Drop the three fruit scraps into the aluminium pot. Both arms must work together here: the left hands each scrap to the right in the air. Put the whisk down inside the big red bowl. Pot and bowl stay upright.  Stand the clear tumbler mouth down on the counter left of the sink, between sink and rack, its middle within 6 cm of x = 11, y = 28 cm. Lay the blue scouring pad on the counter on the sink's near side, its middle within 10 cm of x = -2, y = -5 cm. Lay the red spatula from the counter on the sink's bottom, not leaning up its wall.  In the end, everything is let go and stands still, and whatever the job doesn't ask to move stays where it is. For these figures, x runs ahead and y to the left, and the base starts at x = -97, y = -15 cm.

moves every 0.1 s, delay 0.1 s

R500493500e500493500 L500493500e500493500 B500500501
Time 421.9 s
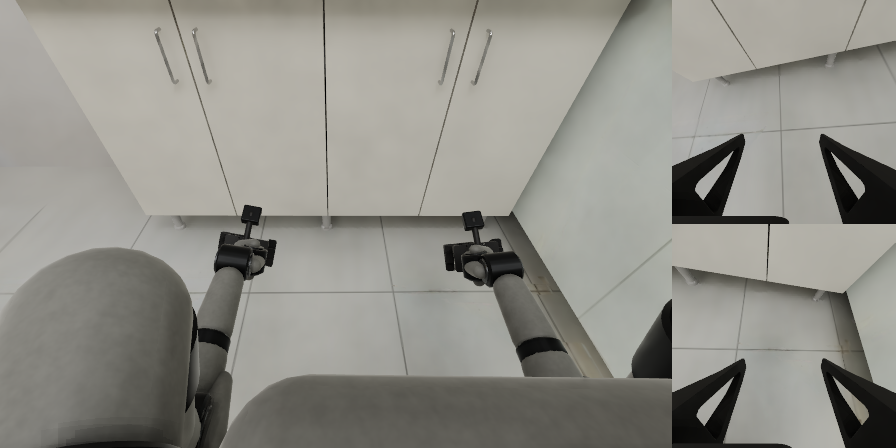C545 R589660381515567573598480498089e576605265 L444659384487567573598522497089e455605268

R502488498e500486499 L501485501e500486500
R502483498e500481499 L501479501e500480500
R501480498e500479499 L501477501e500479500
R501480499e500478499 L500477501e500478500
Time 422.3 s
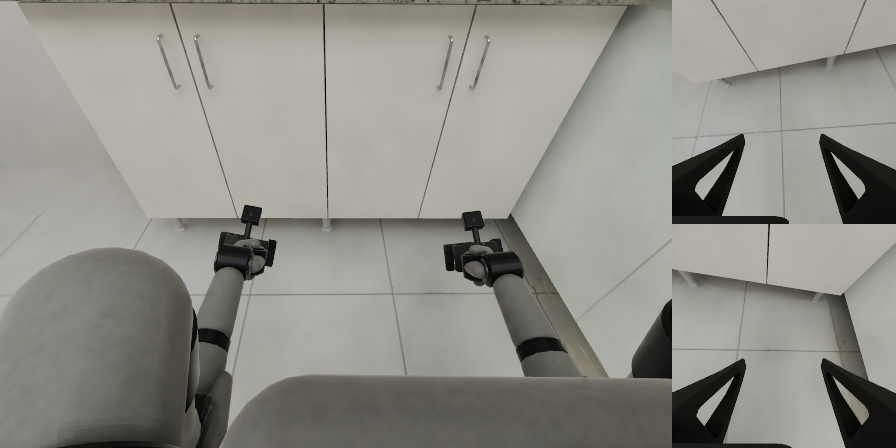C546 R592662380515567573598480499089e579607263 L446660381486567573598522498089e458606265

R501479499e500478500 L500477501e500478500
R501479499e500478500 L501477501e500478500
R501479499e500479500 L501478501e500479500
R501480499e500479500 L501478501e500479500
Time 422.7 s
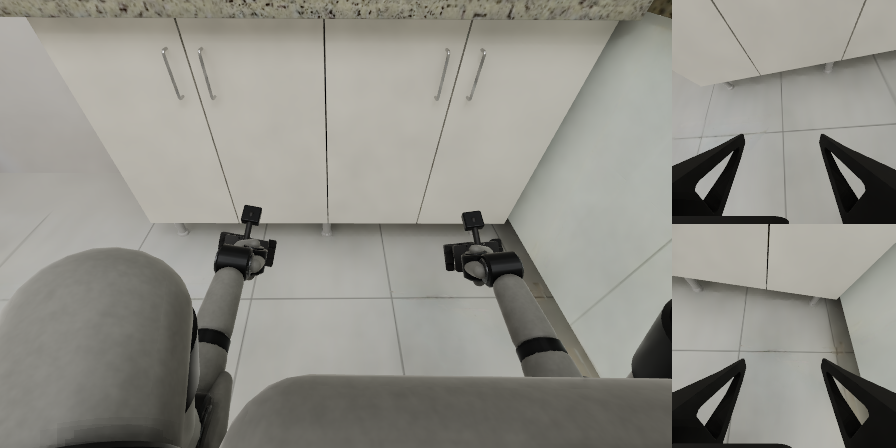C545 R584653385515567573598480499089e571599269 L439652387487567573598522498089e450598270

R501479500e500479500 L500478501e500479500
R500479500e500478500 L500477500e500478500
R500479499e500478500 L501478500e500478500
R501479499e500479499 L501477501e500478500
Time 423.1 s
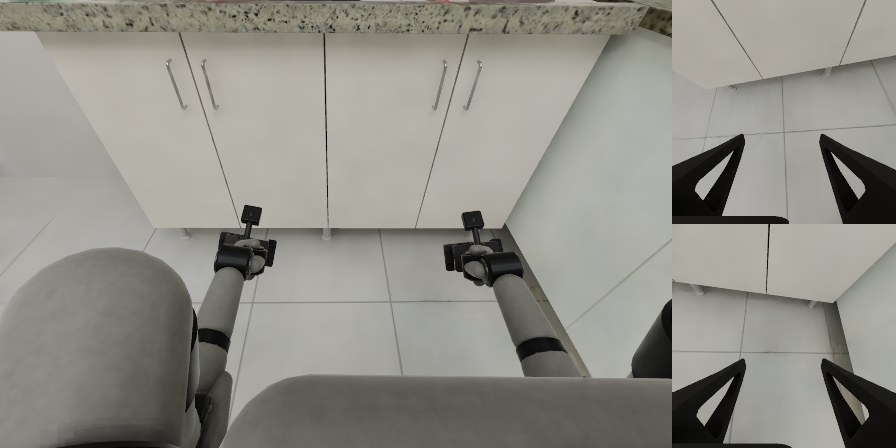C545 R588657383515567573598480498089e574603266 L443656386487567573598522497089e453602269

R501480499e500479500 L500477501e500479500
R500480500e500479500 L500478501e500479500
R501479499e500478500 L501478501e500479500
R501479499e500478499 L501477500e500478500
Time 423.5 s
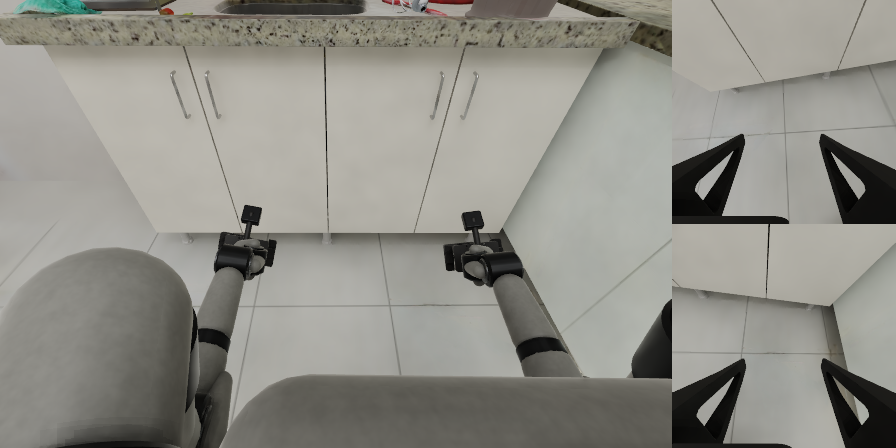C546 R591663380516567573598480497089e576608264 L445661384488567573597522496089e455607268

R501480499e500478500 L500478500e500478500
R501479499e500479500 L500477501e500479500
R501480499e500479500 L500477501e500479500
R501480500e500479500 L500478501e500479500
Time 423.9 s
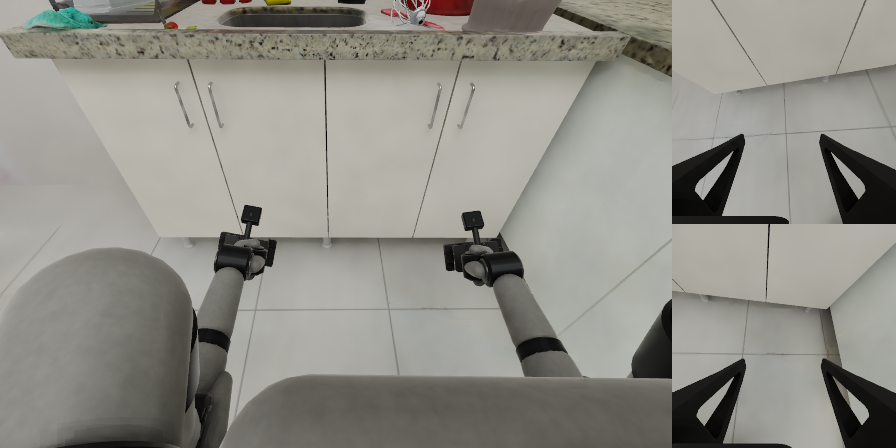C545 R593659385515567573598480499089e580604269 L448657387487567573598522497089e459603271

R501479499e500478500 L501477501e500478500
R500479499e500478499 L501477501e500478500
R500479499e500478500 L501478500e500478500
R501480499e500479500 L500478500e500479500
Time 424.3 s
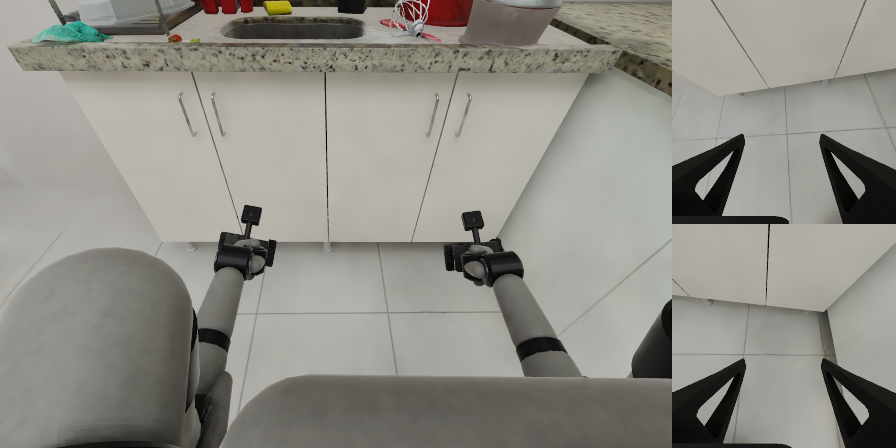C546 R591658381514567573598480499089e579604265 L446657383486567573598522498089e458603266

R501480499e500479500 L500478500e500479500
R501480499e500479500 L501478501e500479500
R501479499e500479500 L501478501e500479500
R501479499e500478500 L500478500e500479500
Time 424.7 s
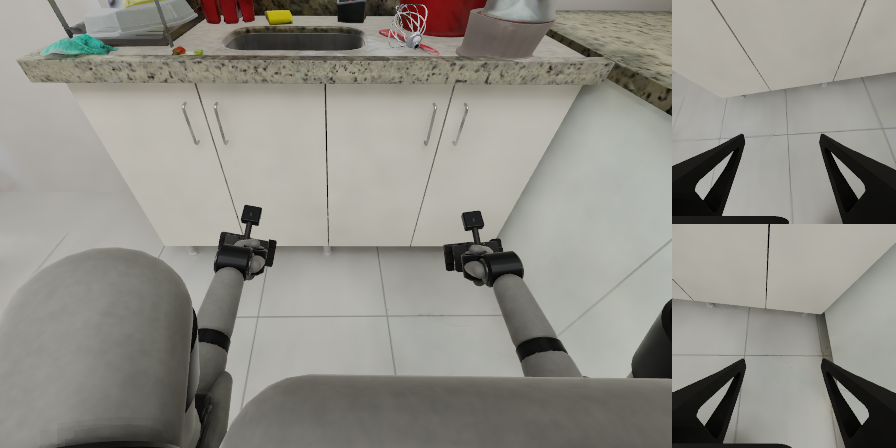C545 R589657382514567573598480500089e577603266 L444656384486567573598522498089e456602267

R500479500e500478500 L500478500e500478500
R501479500e500478500 L500478500e500478500
R501479499e500479500 L500478500e500479500
R500480499e500479500 L500478501e500479500
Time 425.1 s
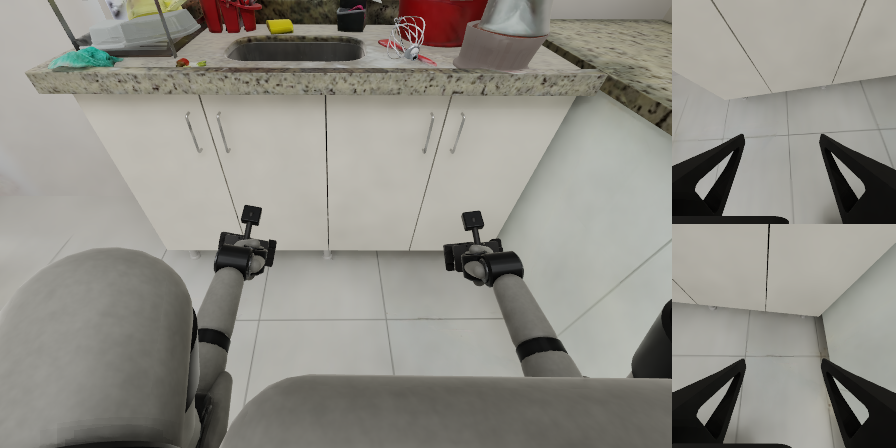C545 R588658380515567573598480498089e574603264 L442656383487567573598522497089e453602266

R501480499e500479500 L500477501e500479500
R501479499e500478500 L500478500e500479500
R501479499e500478500 L501478500e500478500
R501479499e500478500 L501477501e500478500
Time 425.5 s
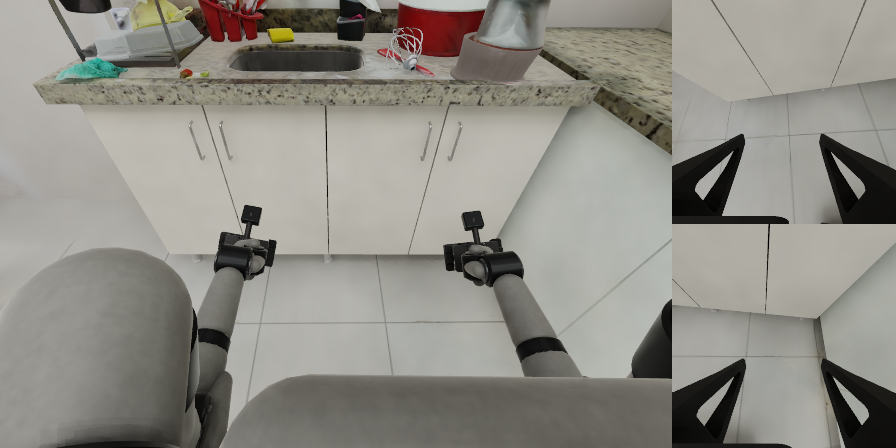C545 R586658380515567573598480499089e572603264 L440656383487567573598522497089e451602266

R501479500e501479500 L500478501e500479500
R501480500e500479500 L500478500e500479500
R501480499e500479500 L500478500e500479500
R501480499e500479499 L501478501e500478500
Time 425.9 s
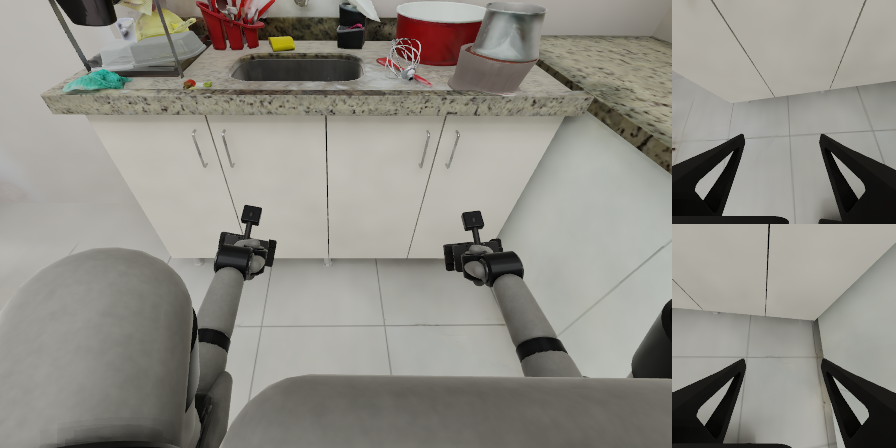C545 R587656383515567573598480499089e574602267 L442655385487567573598522497089e453601269

R501480499e500479499 L501478501e500478500
R500480499e500479499 L500478500e500479500
R501479499e500478499 L500478500e500479500
R501479499e501478500 L500477501e500478500
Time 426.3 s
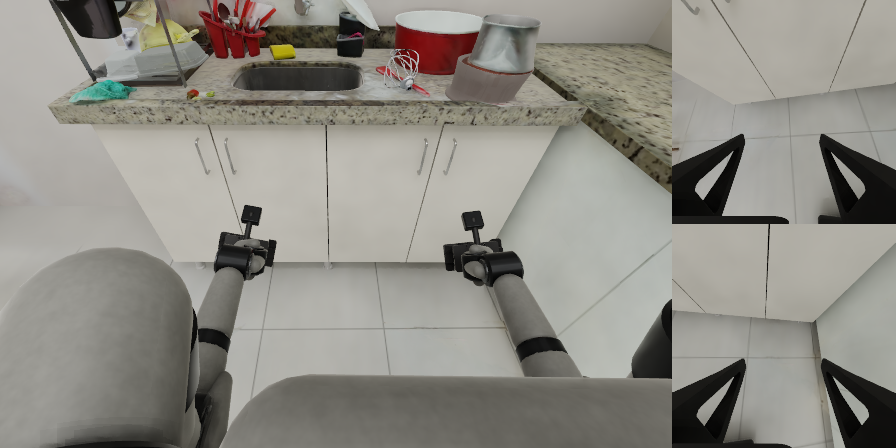C545 R591658383515567573598480499089e578603266 L446657385487567573598522498089e457602268

R501480499e500478500 L500477501e500478500
R502480499e500479500 L500478500e500479500
R501480499e500479499 L500479500e500479500
R500480499e500479500 L501478500e500479500
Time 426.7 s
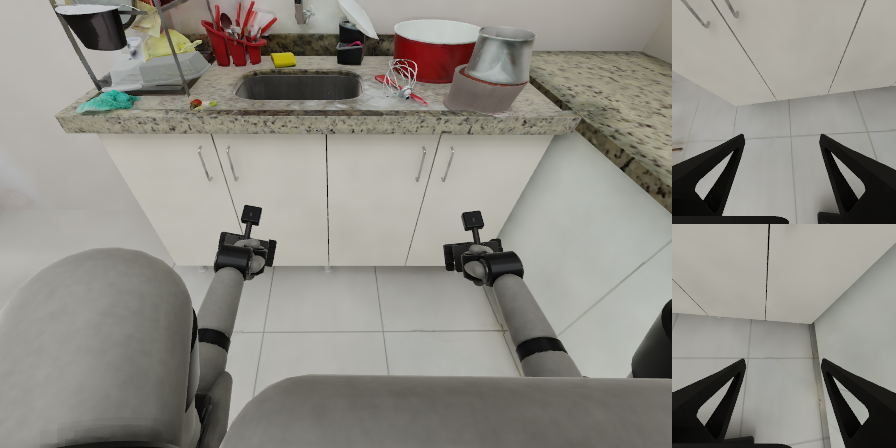C546 R589662379514567573598480499089e576607263 L443660381486567573598522498089e455606264

R501479499e501478500 L501478500e500478500
R501479499e501478500 L501477501e500478500
R502479499e500479499 L500477501e500478500
R502480499e500479499 L500478500e500479500
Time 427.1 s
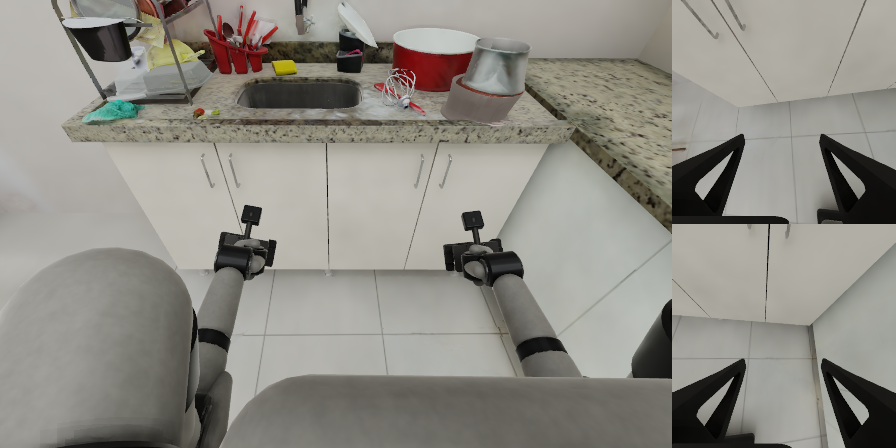C545 R590659382515567573598480498089e576604266 L444657386487567573598522497089e455603269

R501480499e500479499 L500478500e500479500
R501480499e500479500 L500478501e500479500
R501480499e500478499 L500477501e500478500
R500479499e500478500 L500477500e500478500
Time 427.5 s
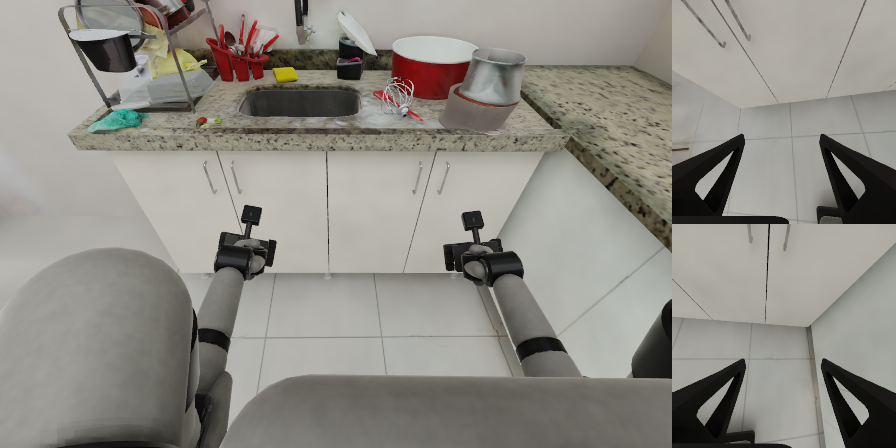C545 R586658386515567573598480498089e573603269 L441656388487567573598522497089e452602272

R501485499e501484500 L500484500e500484500
R501493499e501492500 L501491501e500492500
R501498499e500497500 L500496501e500497500
Re500499500 L500498500e500499500
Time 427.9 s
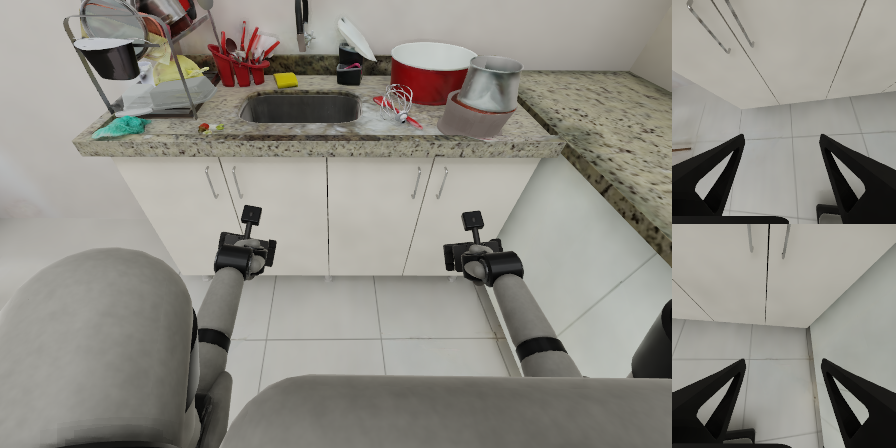C545 R587659382514567573598480500089e575605266 L442658383486567573598522498089e454604267

Re500499500 L501498500e500499500
Re500499500 L500498501e500499500
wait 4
R495491501496496498480 L492502496495504502500
R489483502493491496480 L485504492490508503500
R479467507488484493491 L469506487482515506500
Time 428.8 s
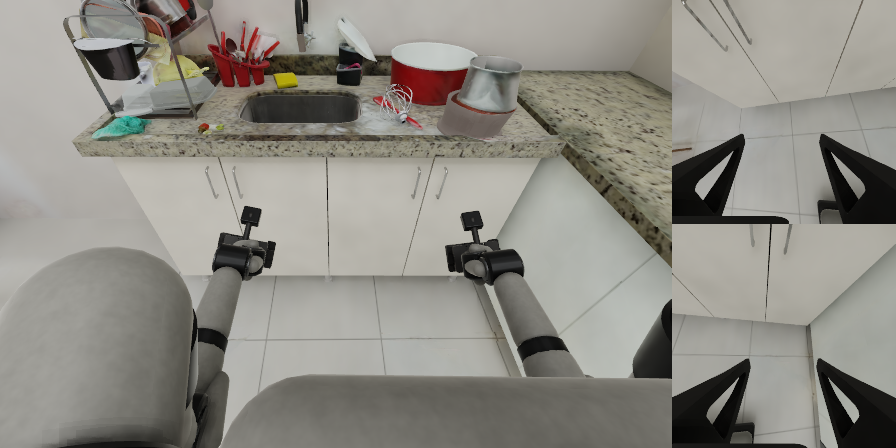C545 R586658381513570570598479504073e577603267 L441659382488570570597523494089e451602268

R475455509484479490500 L459508485477519508500
R475446513484477490500 L448508482475520511500
R479446513484478489500 L448506482476520511500
R479448511483478488500 L451503483477519510500
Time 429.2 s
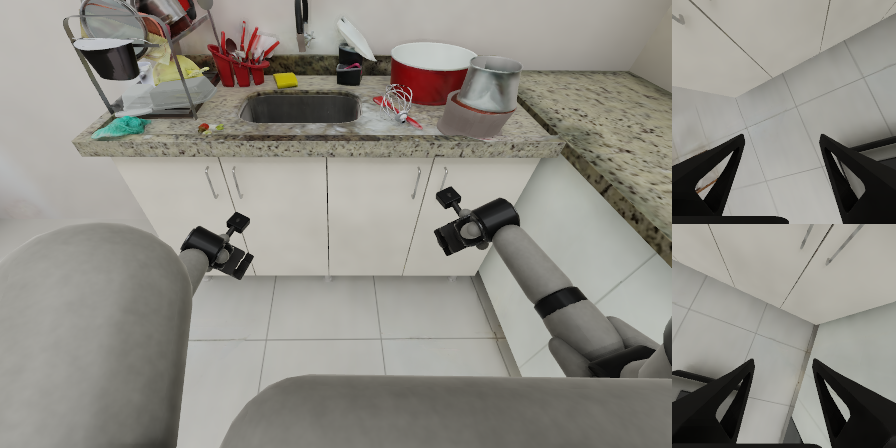C545 R573643383502585553588474539068e587590278 L427665375497589546588524460089e436589274

R479449511483479488500 L453500484478519509500
R481446513484479488500 L460492485481517507500
R481443514484479489500 L467486485483514505500
R480443513486480491500 L474480483486511503500
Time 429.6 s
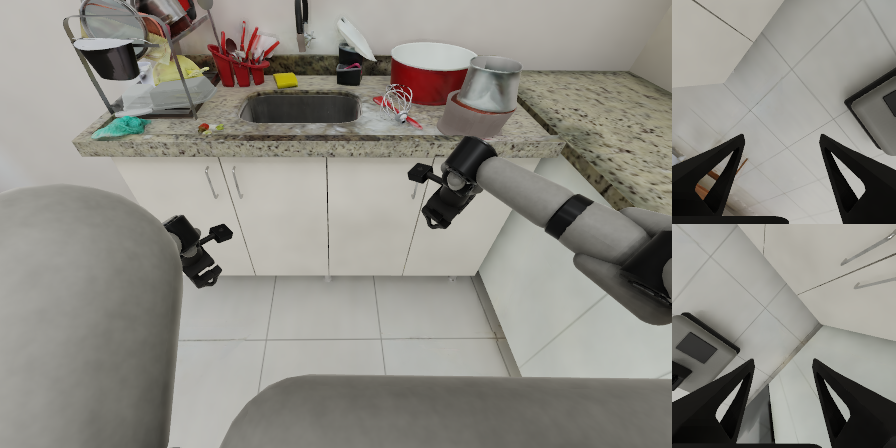C545 R562627383502596527566478572068e589562296 L410666366495598517572516432089e430575282

R475442513488479492500 L478476481489508502500
R477449505489480494500 L482468479492505500500
R481453500490482497500 L488461480495503498500
R489458493492485500500 L493452479499499497500
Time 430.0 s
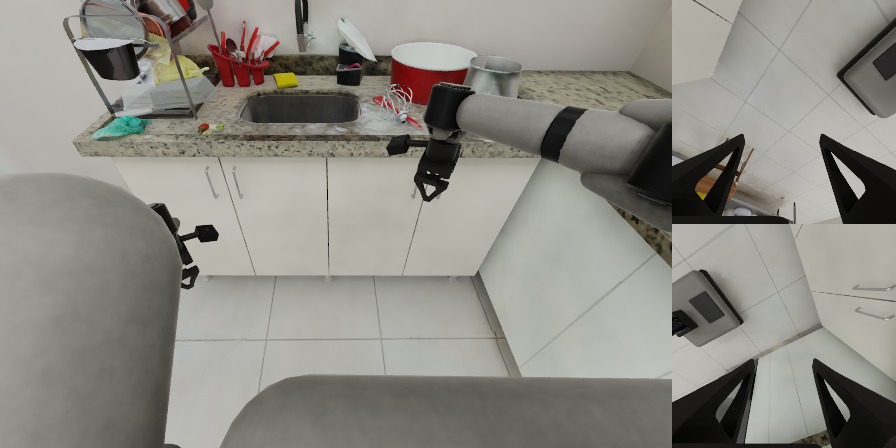C545 R552607385506599509540489591068e581537304 L404656359495600504563506423089e423565280

R496462489494488501500 L495447476501496497500
R502466482496489504500 L500441474503493496500
R503468477497490507500 L503438472506490494500
R511470472499494509500 L505433473507489494500
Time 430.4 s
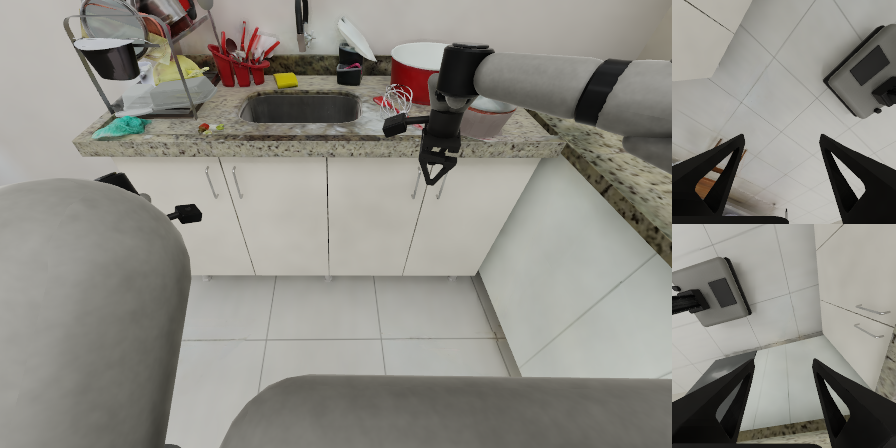C545 R549593379501600502522498597068e584526300 L407634351505600508568503427089e413547268

R516472470501496512500 L503431473507489495500
R518472469502497514500 L505431474508489495500
R521474468503498514500 L506429476509489495500
R520479467502498513500 L506429479509489495500
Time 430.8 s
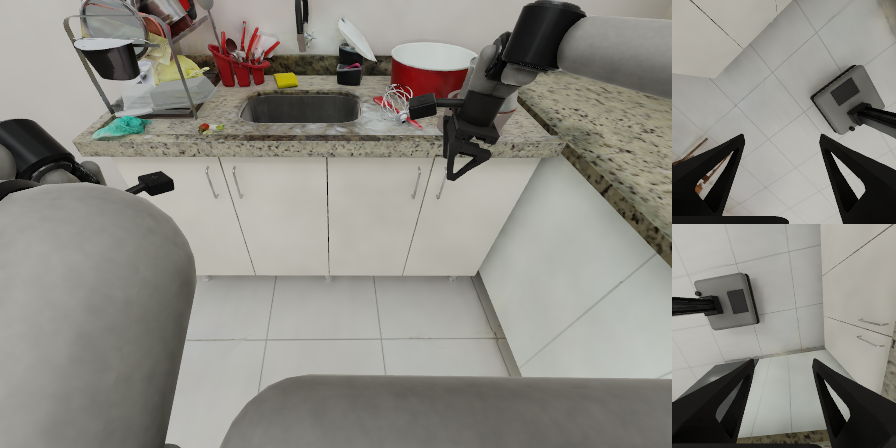C545 R553581366483598502515500599068e600520288 L412608340514597519579501439089e410520255

R518480469502498512500 L507431481509490495500
R513485479502499509500 L505450487507493496500
R510490487502500506500 L502466493505496498500
R504496495501500503500 L502486497503498499500
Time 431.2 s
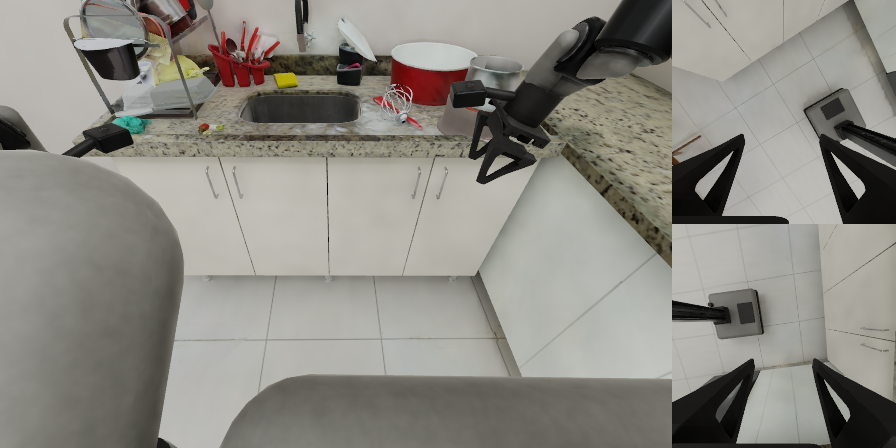C545 R558574355468595504512500599068e610516273 L415585333518593531586500450089e418500242

R501498499 L503496498
hold
L500498501
L501498501
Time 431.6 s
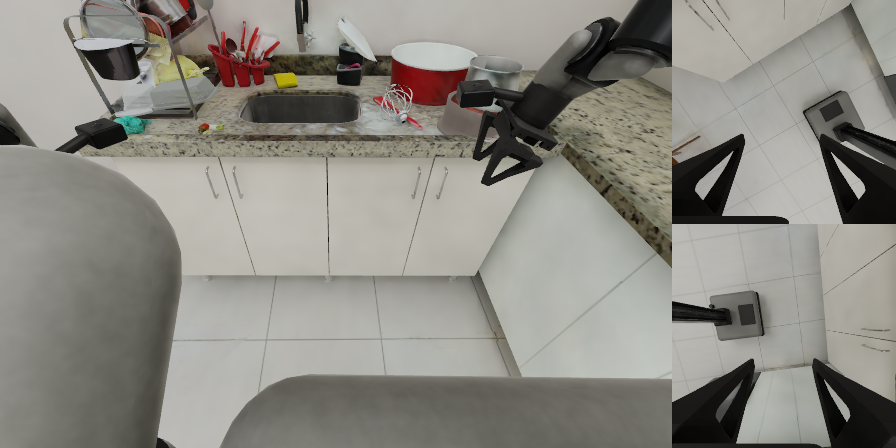C545 R559574354467594504512500599068e611515271 L416583332518593532587500451089e419499240

L501498501
L501498501
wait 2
B505500500
B510500500
B515501500
B518501500
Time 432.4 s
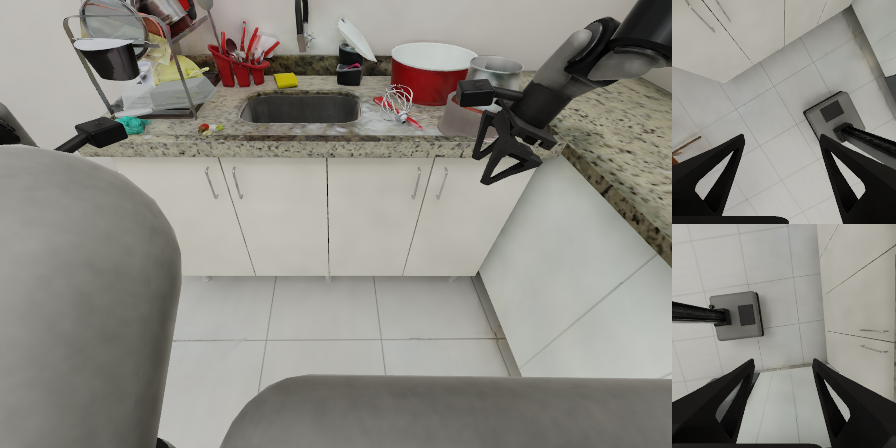C545 R559574355467594504512500599068e611516272 L416583333518593533587500450089e419499241

B519501500
B519501500
B519501500
B519501500
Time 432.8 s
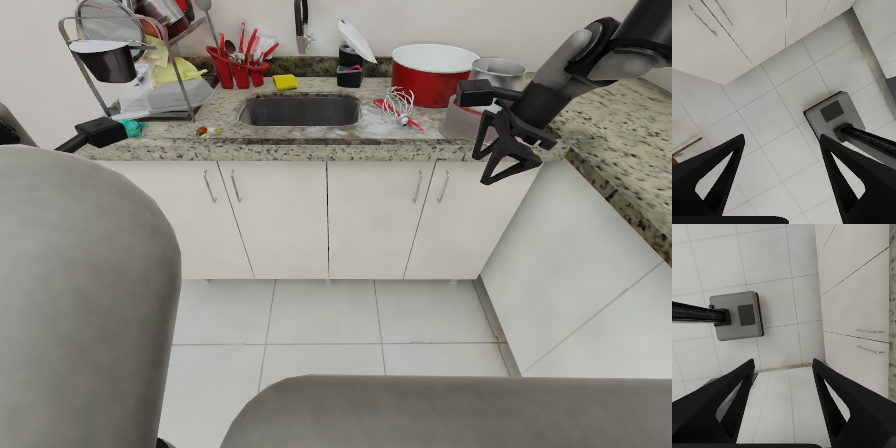C545 R561574355467594505513500599068e613516272 L418583335519593532586500450089e420499243

B519501500
B519501500
B519502500
B518502500
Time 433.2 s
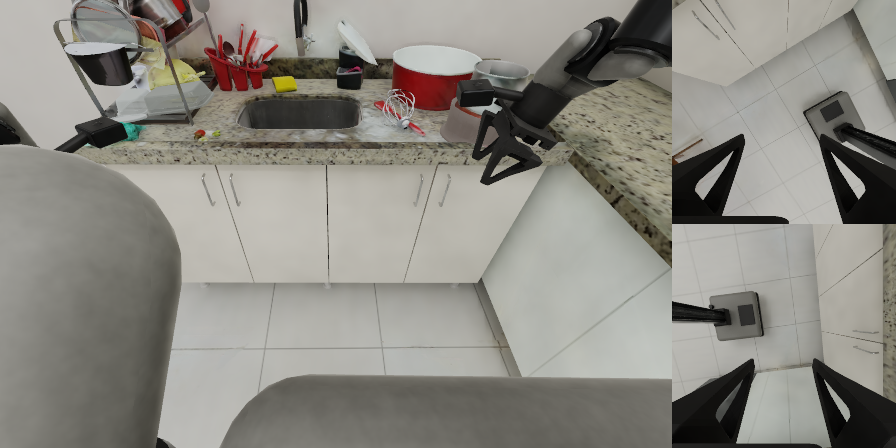C545 R561572356467594505513500599068e613514273 L418582336519593533586500450089e420497243

B518502500
B518502500
B519501500
B519501500
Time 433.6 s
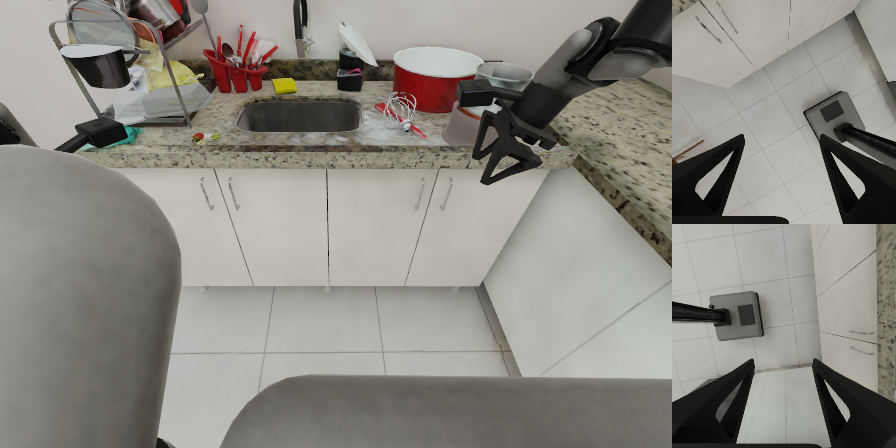C545 R559572355466594504512500599068e611514272 L416581334518593533587500450089e419497241

B519501500
B519501500
B519501500
B519502500
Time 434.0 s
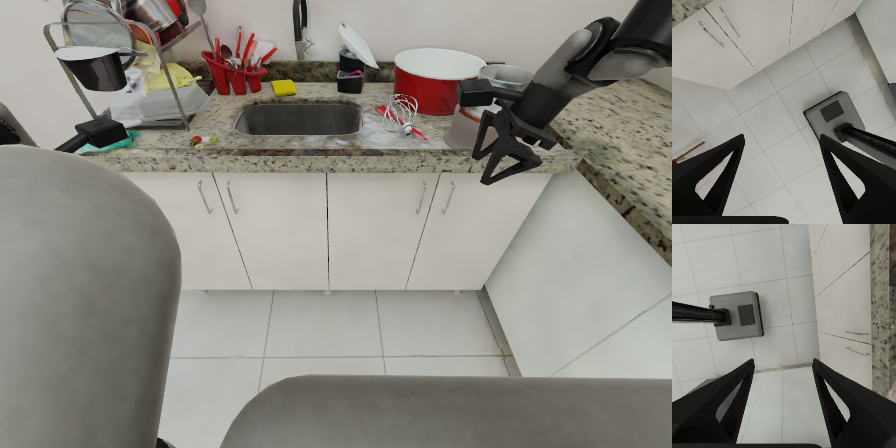C545 R559573354466594504512500599068e612514271 L416582333518593533587500450089e419498241

B519502500
B519502500
B519501500
B519501500
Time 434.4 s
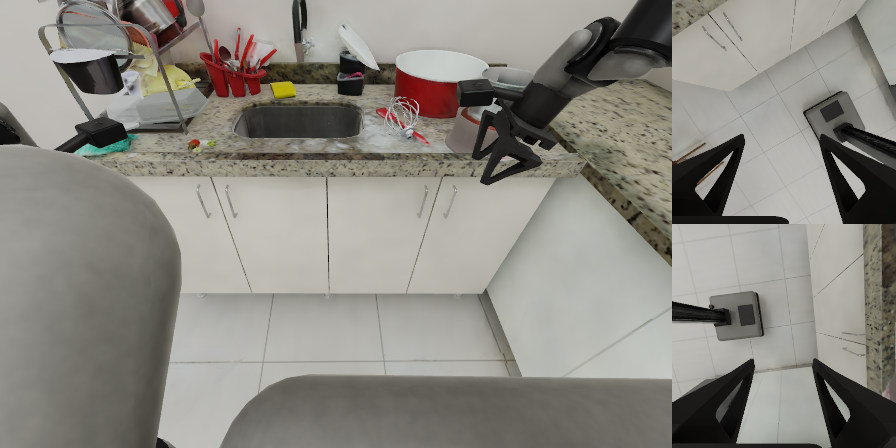C545 R558574356467594505513500599068e609515273 L414583336519593533586500450089e416498243

B519501500
B519501500
B519502500
B519502500
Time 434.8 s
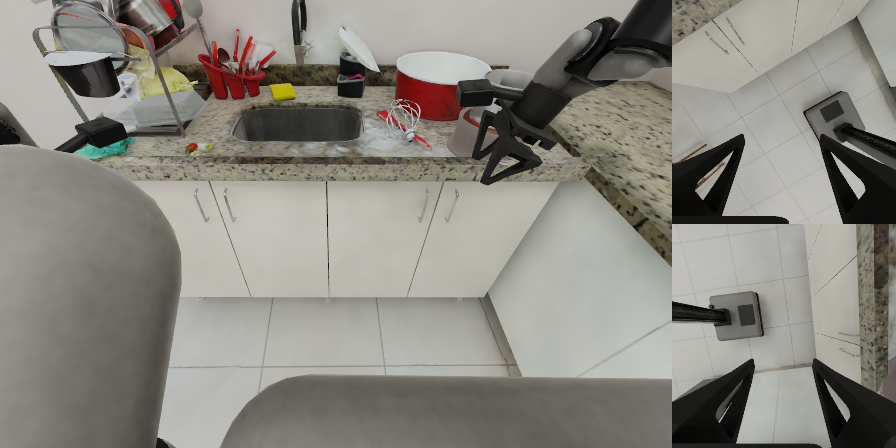C545 R560572355467594505513500599068e612514271 L417581334519593533587500450089e419497242

B519502500
B519501500
B519501500
B519501500
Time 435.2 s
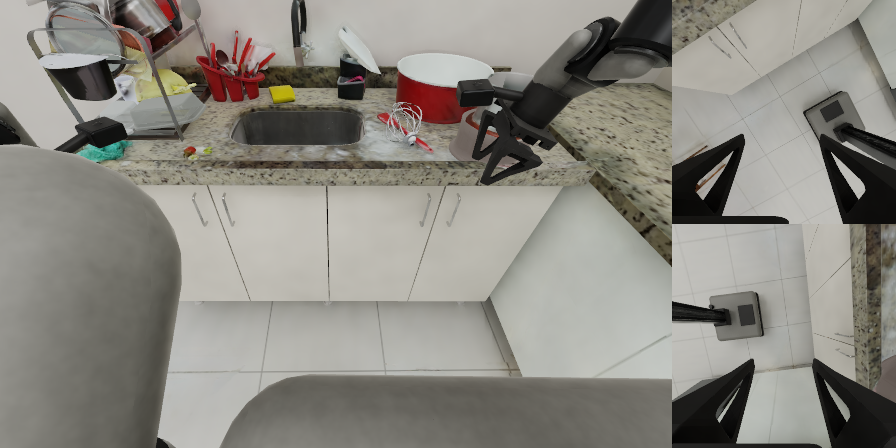C545 R561574352467594505513500599068e612516268 L418583332519593532586500449089e419499240

B518501500
B518502500
B518502500
B519502500
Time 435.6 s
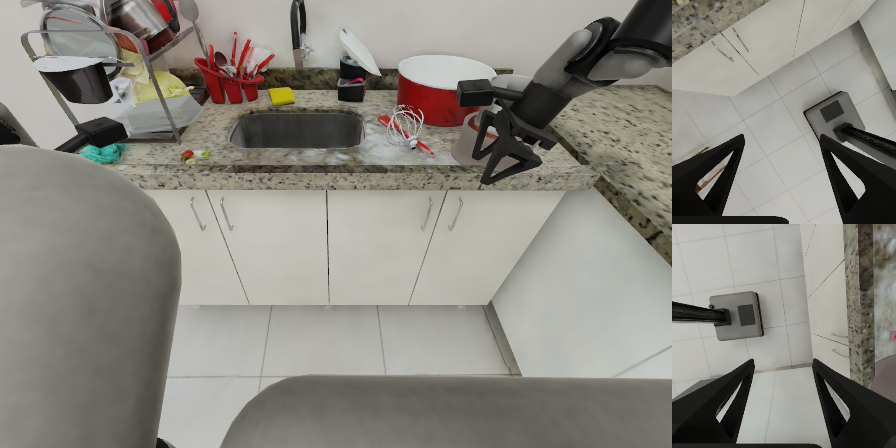C545 R556577354467594505513500599068e608519270 L413587334519593532586500450089e415502242

B519501500
B519501500
B519501500
B519501500
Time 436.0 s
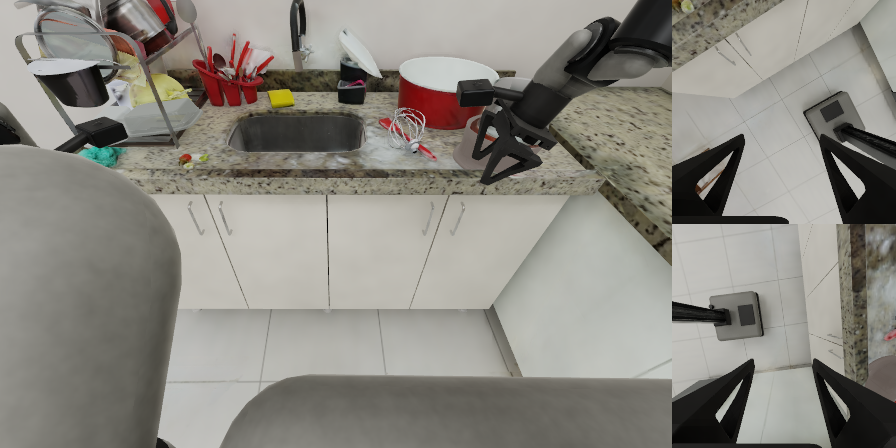C545 R558573356467594505513500599068e610514272 L415582335519593533587500450089e417498243

B519502500
B519502500
B519502500
B519501500
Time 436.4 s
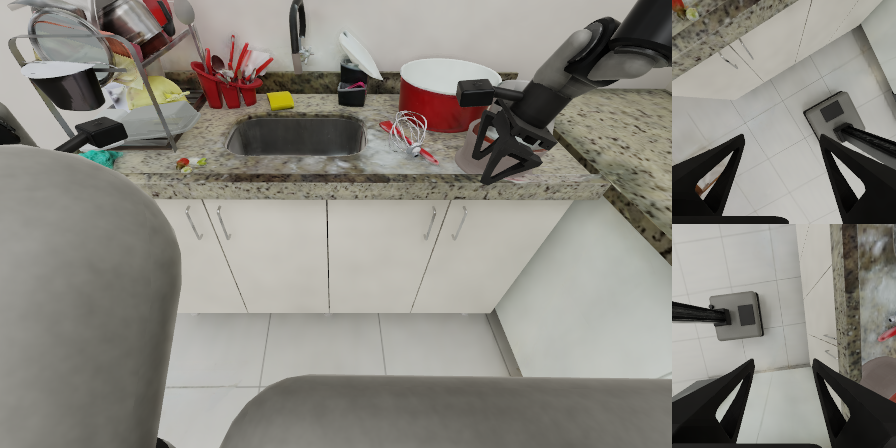C545 R559573354467594505513500599068e611515271 L416583334519593533587500450089e418498241

B519501500
B519501500
B519501500
B519502500
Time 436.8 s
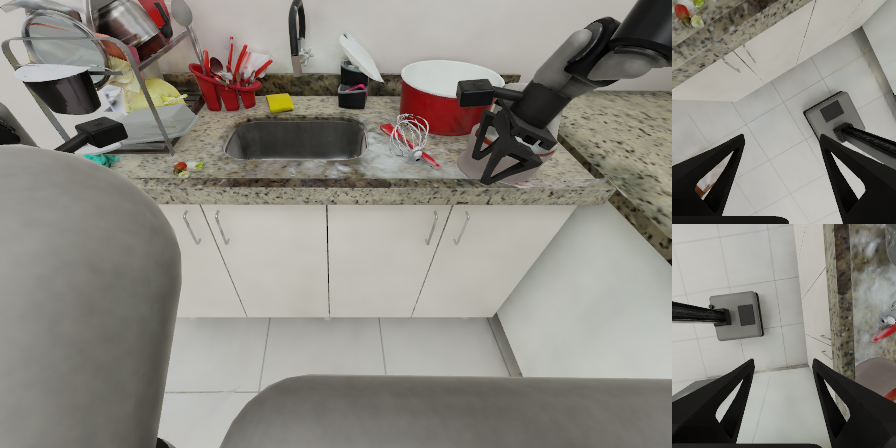C545 R560573352467594505513500599068e611515269 L416582332519593532586500449089e418498240

B519502500
B519502500
B519501500
B519501500
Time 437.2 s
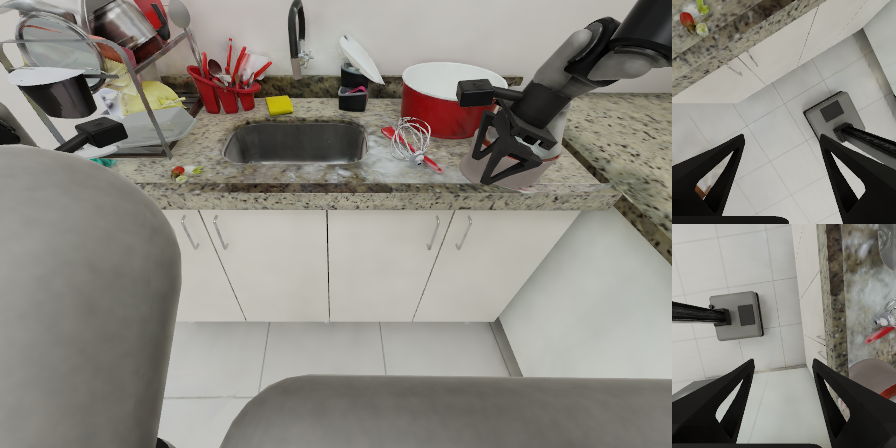C545 R558573353467594505513500599068e610515270 L415582333519593533587500450089e417498240

B518501500
B518501500
B518502500
B519502500
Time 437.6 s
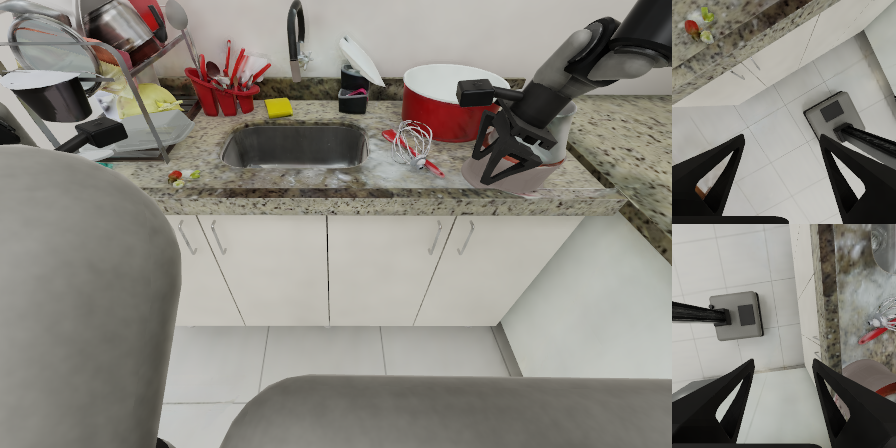C545 R561572355466594504512500599068e613513272 L418581334518593533587500450089e420497241

B519502500
B519501500
B519501500
B519501500
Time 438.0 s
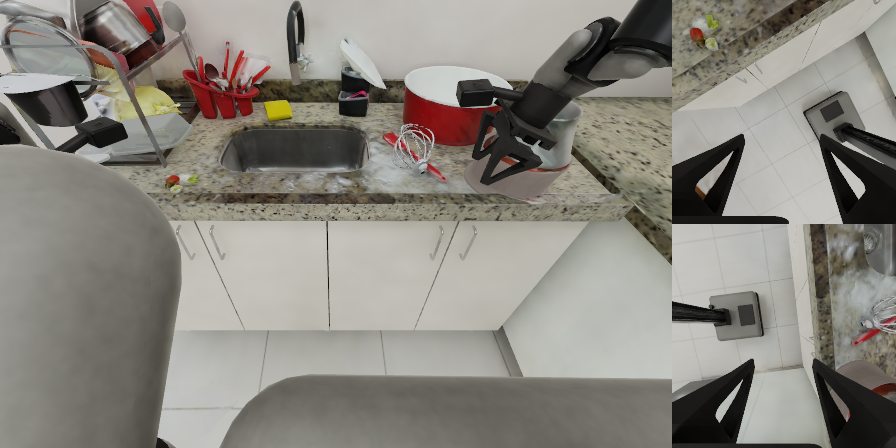C545 R559574350467594505513500599068e611516267 L416583330519593533586500450089e418499238

B519501500
B519502500
B519502500
B519502500
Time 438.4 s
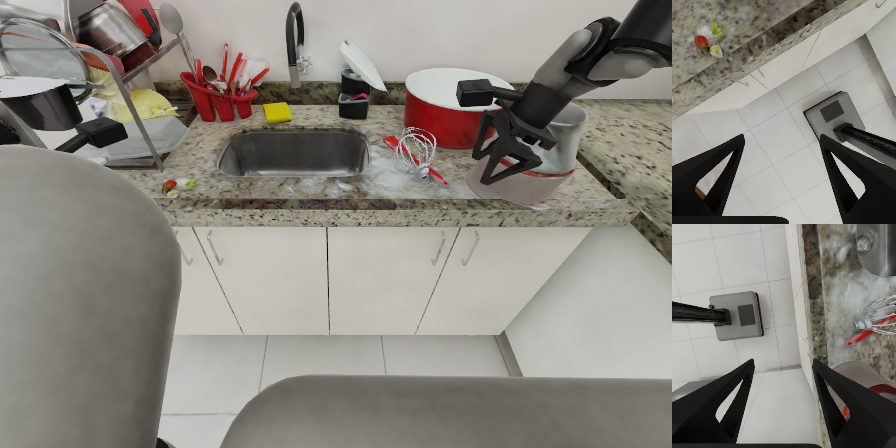C546 R561575356467594505513500599068e612516272 L418584336519593532586500449089e419500244

B519501500
B519501500
B519501500
B519501500
